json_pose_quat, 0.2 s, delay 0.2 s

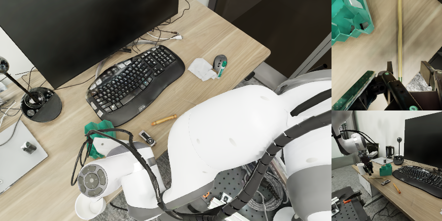R 519 319 55, 18 -19 -97, -71 -70 0, 48. Camera 309 311 857, 34 -30 -89, -64 -77 1
{"arm": {"position": [0.519, 0.319, 0.055], "rotation": [0.051, 0.915, -0.382, 0.121], "gripper": 0.048}}

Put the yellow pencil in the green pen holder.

{"arm": {"position": [0.521, 0.321, 0.053]}}
